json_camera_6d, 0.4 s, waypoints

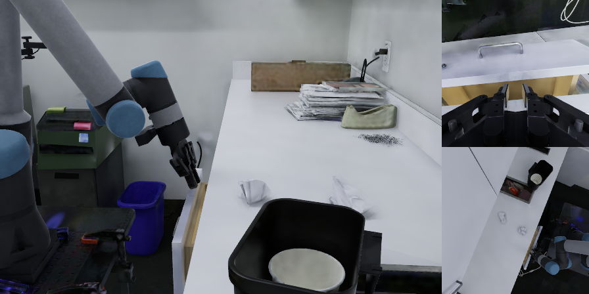R -70 80 1103, 35 90 25, 17 -32 93, 23. Camera 409, 0 -95 -31
{"arm": {"position": [-0.070, 0.080, 1.103], "rotation": [-0.920, 0.288, 0.267, 0.169, -0.323, 0.931], "gripper": 0.023}}

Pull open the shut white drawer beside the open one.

{"arm": {"position": [-0.050, 0.107, 1.108], "rotation": [-0.954, 0.261, 0.146, 0.060, -0.312, 0.948], "gripper": 0.023}}
